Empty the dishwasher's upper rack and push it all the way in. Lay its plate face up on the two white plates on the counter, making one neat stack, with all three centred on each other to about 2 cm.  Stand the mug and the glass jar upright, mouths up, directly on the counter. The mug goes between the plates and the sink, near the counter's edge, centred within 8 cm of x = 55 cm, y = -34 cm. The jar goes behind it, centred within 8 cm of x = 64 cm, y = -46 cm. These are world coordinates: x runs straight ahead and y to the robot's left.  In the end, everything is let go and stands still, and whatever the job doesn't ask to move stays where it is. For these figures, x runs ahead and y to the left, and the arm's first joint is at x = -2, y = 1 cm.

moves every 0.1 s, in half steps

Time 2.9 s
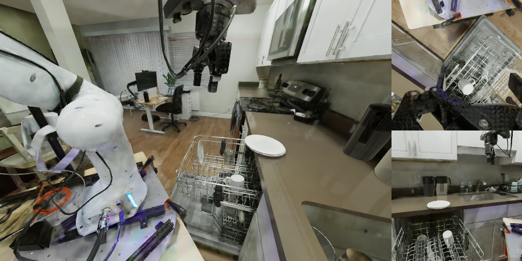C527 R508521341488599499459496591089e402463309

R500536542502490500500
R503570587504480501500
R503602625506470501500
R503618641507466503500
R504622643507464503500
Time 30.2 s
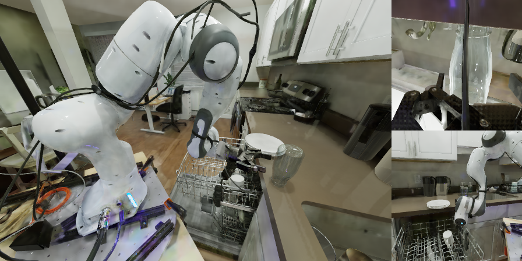C527 R578588342576483437564500577089e507492340

hold
hold
hold
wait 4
R514500488
R529496475
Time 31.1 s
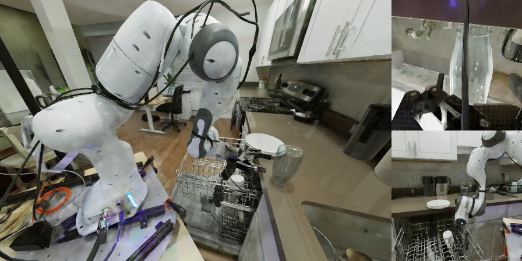C527 R578587341576482438563500577089e506492340

R541494465
R551492460e505502441
R556492453e507504426
R559496447
R546502455505504503500
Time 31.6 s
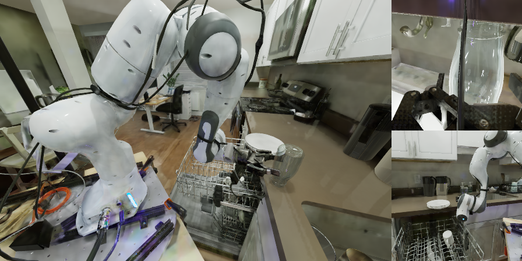C527 R586584334577481439563501578089e506491333

R530506473505502503500
R515508494e510520446
R507508505e512526446
R499512504504502501460
R491514497504504501460
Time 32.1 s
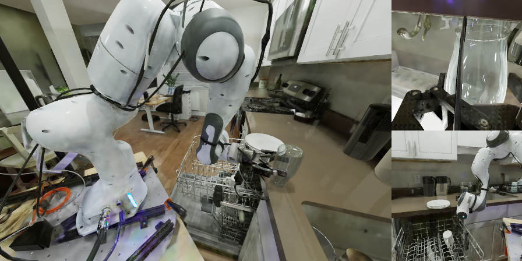C527 R589584333577482439562501579082e507491327

R491514497502504500460e518538447
R494512499502504500460e518542445
R495510495502504498460
R496510488504506497460
R497478490502506500460e498512446
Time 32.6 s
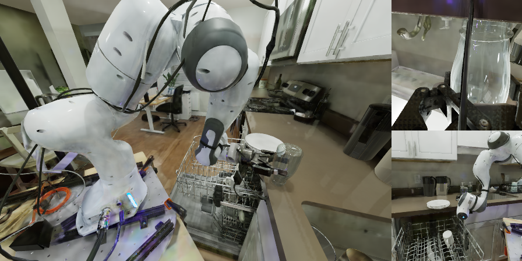C527 R589584333577482439562501579073e507493322

R497446492e482482446
R507428493484504513490
R515416492465502525490
R527426494436498546490
R538438496415494566490
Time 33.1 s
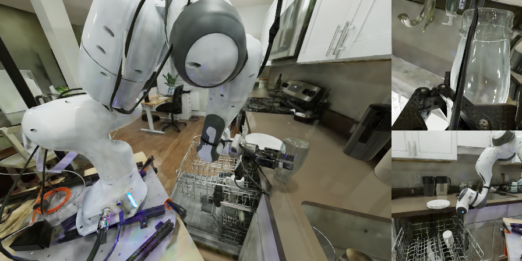C527 R591577332578485439563526574073e504489317

R546446495401492578490
R550450494393492583490
R554452496389492582490e430412557
R557452500387490580490e436424558
R565456502384488576490
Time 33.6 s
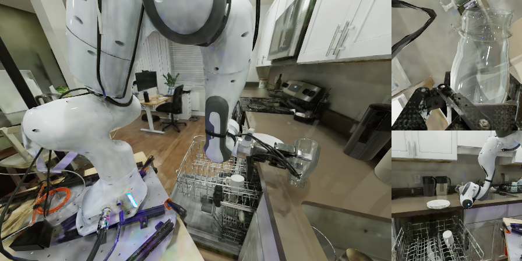C527 R600575330586494449525591532073e495477321

R575458503384488574490
R587466499383486570490
R597474497383484568490
R607482496383482566490
R615488495380480565490e510508529
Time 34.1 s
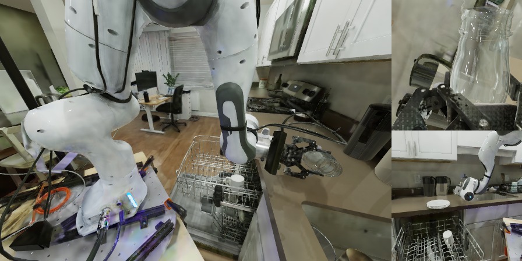C527 R614575327591503459478588458073e493474325

R621492496380476563490e521518531
R627498499382474562490
R630504503386474560490
R630512501389474557490
R608530504417478543490
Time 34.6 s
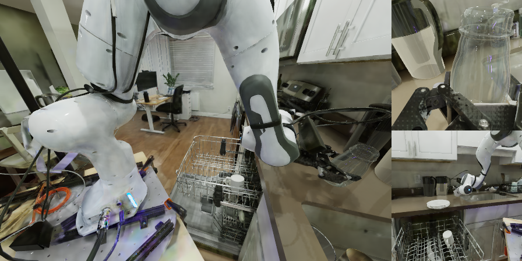C527 R633577324593515467464520409073e497478328

R584546507443484527490
R556550512472490512490e544556526
R539548516487494506490e536546527
R529532518
R527516518
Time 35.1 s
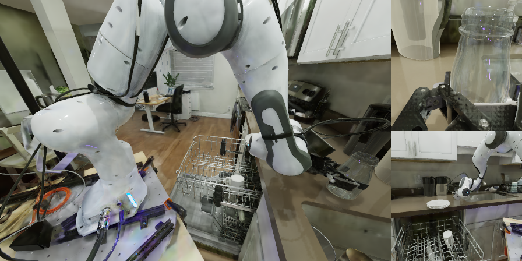C527 R639586324593517468468499405074e503486330

R520516513
R514524510
R512524510
R510524511
R510524511
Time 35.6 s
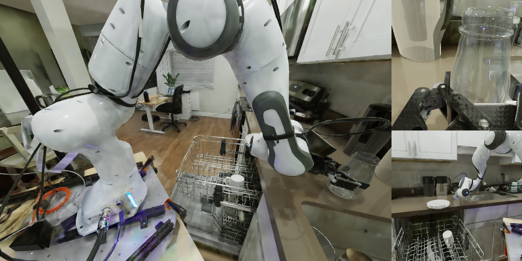C527 R641586324593517468468498405073e504487330

R508524511
R508524511
R505524509
R503524510
R503524510
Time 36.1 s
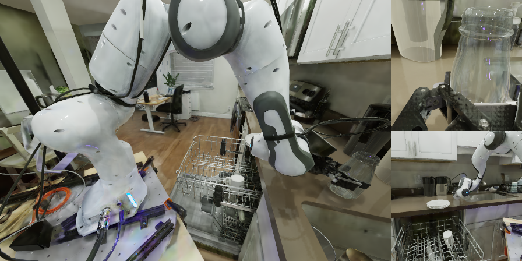C527 R641586324594516469468498405073e504488330

R501524508
R501524508
R501524508
R501524508
R501524508
R501512504504500501516
R500502500504500501516
R500500500504500501516
R500496502506500501510
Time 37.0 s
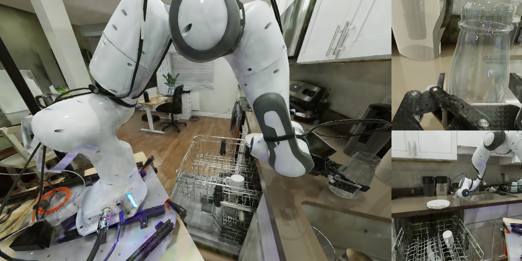C527 R641588324593517468468498405088e504488331

R468478517
R436464530
R403452541e434418532
R379436545506500497500e417402537
R358432554506502499500
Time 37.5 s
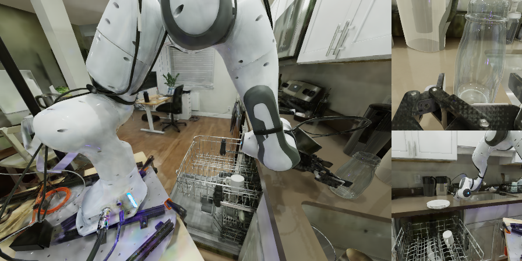C527 R631587330594520471471497404089e500482333

R343436558507504503500
R328448569507504507500
R319456576506504511500
R314462581504504514500
R314464583502504516500
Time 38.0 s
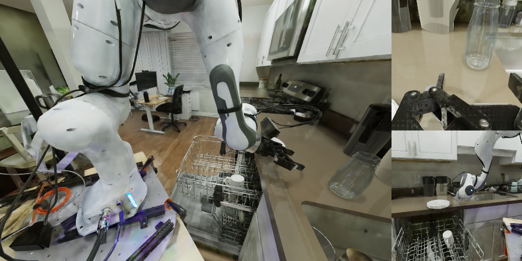C527 R603586345591530472471496404089e484468339

R318466582502502516500
R324470579500502516500
R338484577501502518500
R350498575501502520500
R370518574501502520500
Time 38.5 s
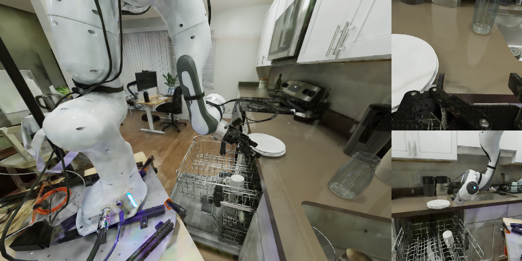C527 R573588363586542472472492404089e470460344

R386536574501502522500
R408560575501504522500
R424578574500504524500
R447608575498506525500
R465630576498506527500
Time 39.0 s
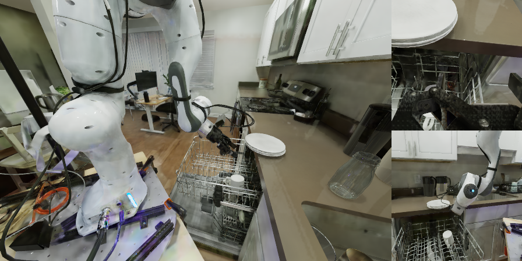C527 R556602376579554471475487404089e472463350

R485654577496508527500
R498670577496510527500
R506680578494510527500e621632579
R508686582494510527500e611646580
R513676573493508523500
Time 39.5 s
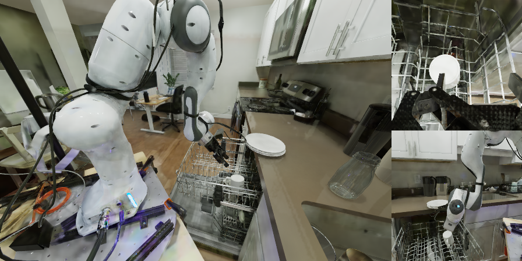C527 R552632389567567468476478405089e491481361

R518666564495508519500
R526644541498508512500
R534624523499508506500
R530580514500506502500
R526542512
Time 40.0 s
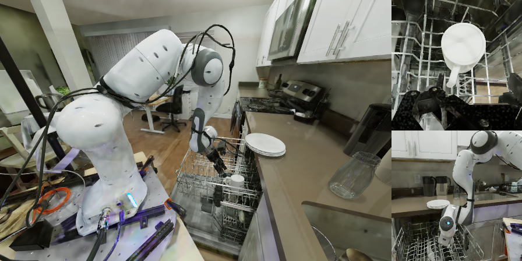C527 R554657393560571464475474407089e502502368

R520510515
R517492518
R515486516
R512486514
R510488511
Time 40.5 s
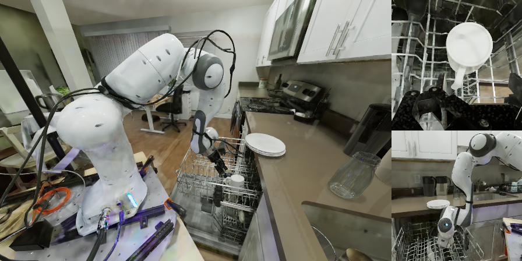C527 R556658395561571464475475407089e503504369

R507490505
R502492500
R499494496
R497494496
R497494496
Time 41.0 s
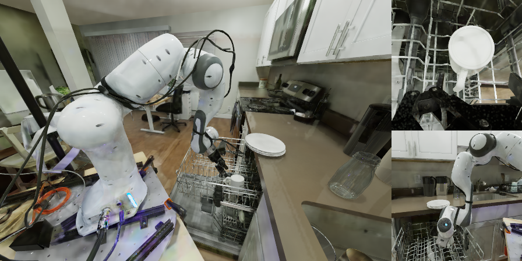C527 R557657396561571465475475407089e502504369

R496494499
R495496497
R493498497
R493500497
R495500497
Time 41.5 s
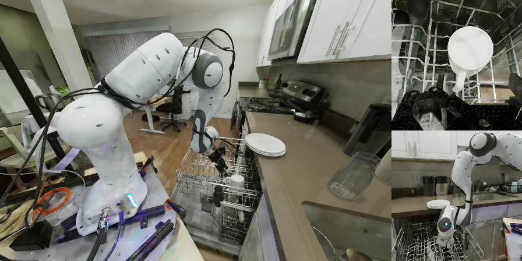C527 R556657396561570465475475407089e502504369

hold
hold
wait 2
R522516497501508496500
R543530489503516491500
R561542487502520490500
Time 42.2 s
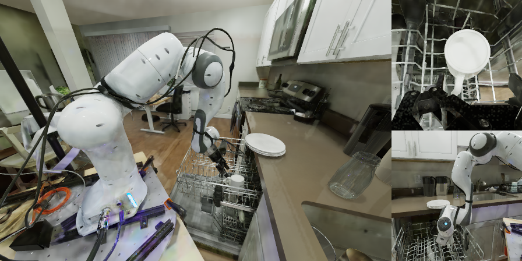C527 R558656394561570463471476407089e502504369

R567556488502522490500
R561560487501516494500
R554560486499512496500
R548554483500508498500
R546550481
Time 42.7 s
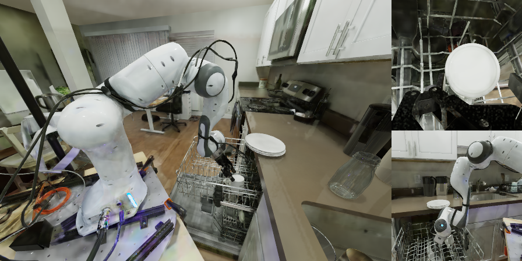C527 R568662391561568459462479410089e505511369

R547550479
R551550476
R542548482
R530544487
R519536495
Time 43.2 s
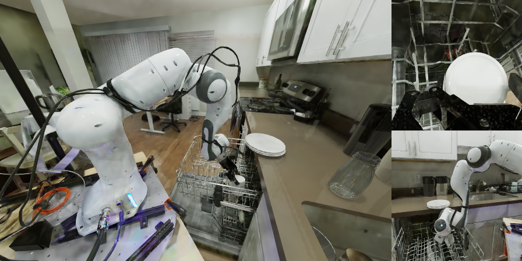C527 R574665387560567457459480411089e507516368

R512530500498494502500
R507526503498494502500
R505524505498494502500
R503522506498496502460
R499520506498496502460
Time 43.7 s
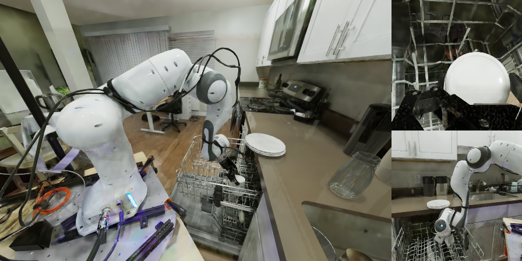C527 R574665387560567457459480411085e507516368

R499520506498496502460
R498520502498496502460
R498520502498496502460
R498518502498496502460
R496472503498496502490
R493424505498496502490
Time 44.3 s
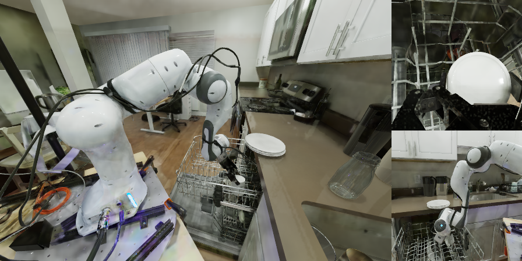C527 R574665388560567458459480411083e507514368

R488378504
R488338498
R476318475
R463312457e430330452
R441318432494498503490e415328444
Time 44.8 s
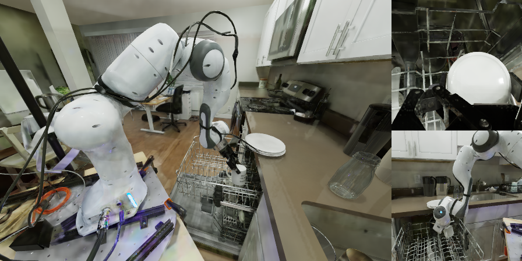C527 R572641389561568459460481410083e500495364

R425326418494498503490
R417330407
R417330403499498504490
R426328402503498506490
R438326400507496505490
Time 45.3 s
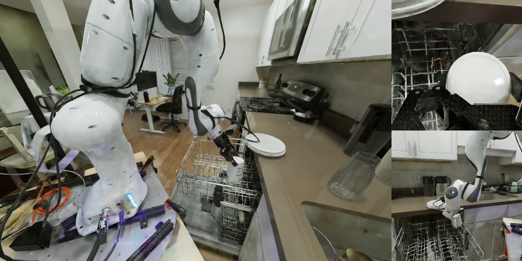C527 R559615375559570459460481410083e482470353

R460322397515494506490
R476322394519494507490
R500328391526494508490
R518334390528492510490
R545360394525492506490
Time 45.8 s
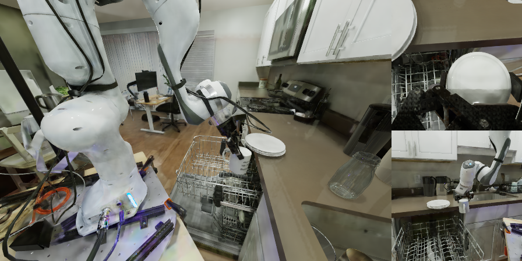C527 R558588357553580473463493407083e456455337

R568386401521492505490
R597430408512492502490
R621464415506494501490
R646494421500494500490
R665514426500494502490
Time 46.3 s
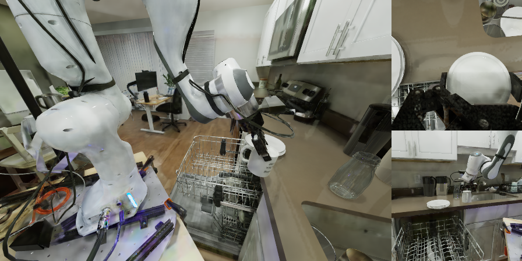C527 R573576340553583480464501407083e454454332

R645542444498494502490
R619562460498494502490
R582568478498494500490
R557560489498494498490
R542544494
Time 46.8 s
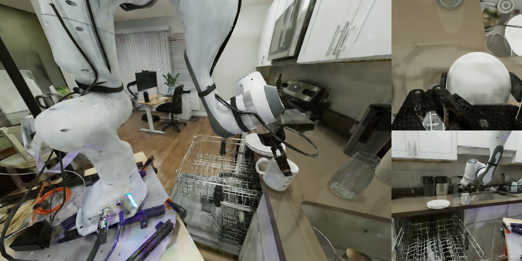C527 R586586334551584481465500406083e471459331

R536530497
R528530496
R522538499
R518536497
R516536498
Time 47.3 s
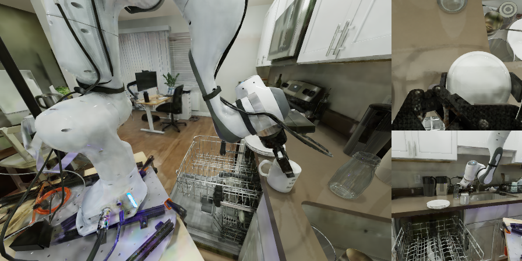C527 R588587334554582481465501406083e474461331

R516534498
R514534498
R514534496
R514534496
R512534496
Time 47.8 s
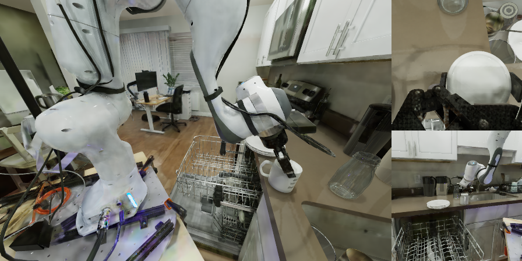C527 R589587334554582481465501406083e474461331

R508534497
R506534497
R504534497
R504534497
R502532498
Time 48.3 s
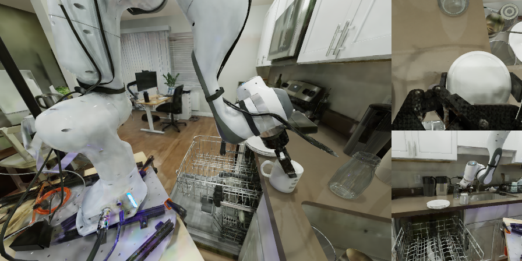C527 R590587334555582481466501406083e475461331

R500532498
R500532498
R500532498
R500532498
R500532498
R500518498499500506514
R500502500499500506507
R500500500499500506507
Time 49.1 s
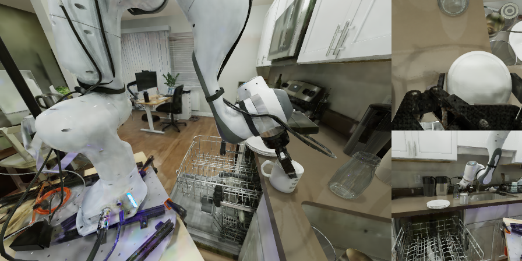C527 R590588334554582482465502406088e475462331

hold
R484494502493498493500
R470490504489498483500
R459490508488500475500
R455484511487502470500
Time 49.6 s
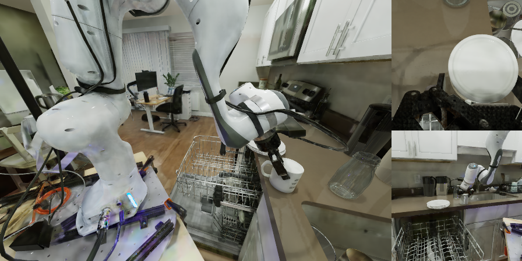C527 R586592336558579480468500405089e476462333

R448478514484506458500
R439472521480508448500
R440476529477510441490
R444478533477512439490
R454484529477514439483
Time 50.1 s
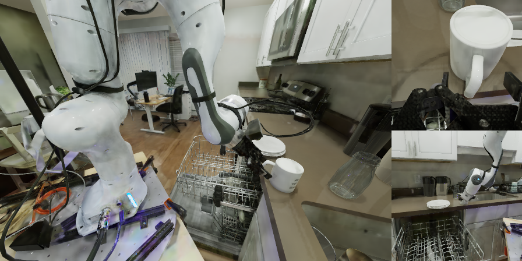C527 R576595340576557467462498408078e473461339

R463490524475516439491
R473498522475518439483
R477512522473520441491
R477522524473520443483
R480528525474522445491
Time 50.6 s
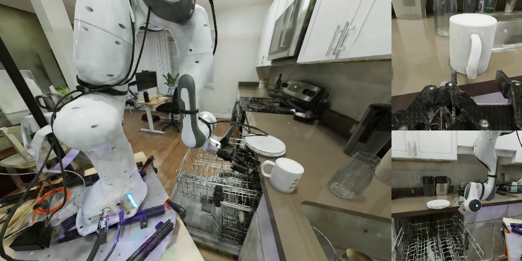C527 R569597345586520452452499412055e481469352

R491520518482516460492
R502510512488512475500
R510496500494508487500
R513478494497508490500
R511470492499506492500
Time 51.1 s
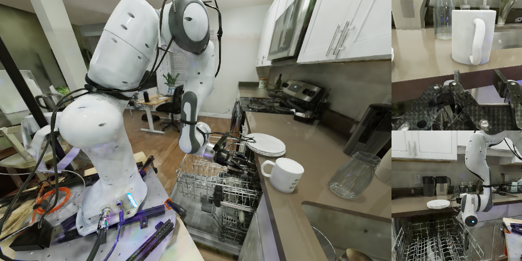C527 R568602348585508449448499414051e490480362

R507470491499506492500
R503476491499504494500
R499484494
R498490498
R498492500
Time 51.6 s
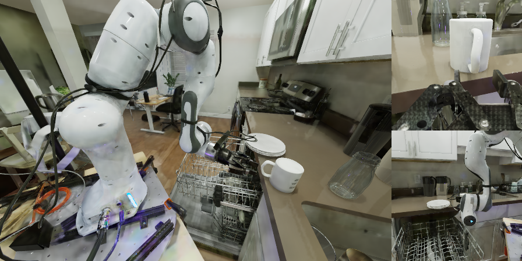C527 R569600347584505447447500415051e490480362

R498496500
R496496501
R496500499
R496500499
hold
